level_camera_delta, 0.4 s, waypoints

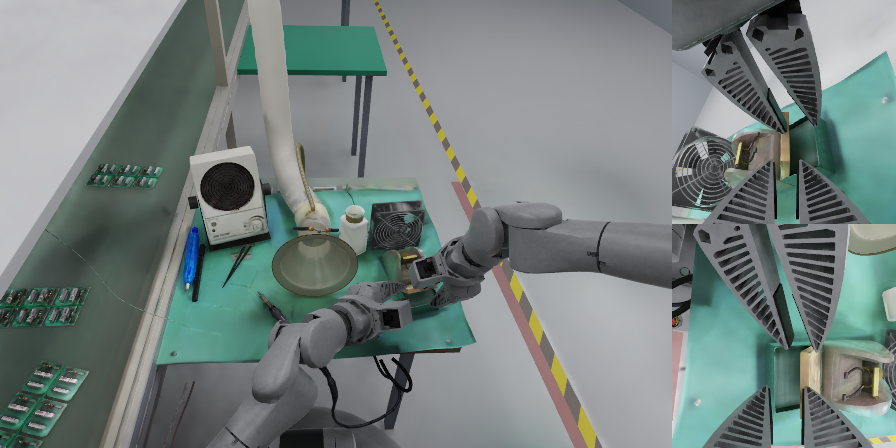R 225 751 590, -9 93 36, -24 -37 90, 30. L 161 748 586, 57 48 66, 18 72 -68, 20. Camera 816, 2 68 73, 100 -3 0

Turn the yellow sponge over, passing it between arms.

R500500500500500500499 L512506511500500499501
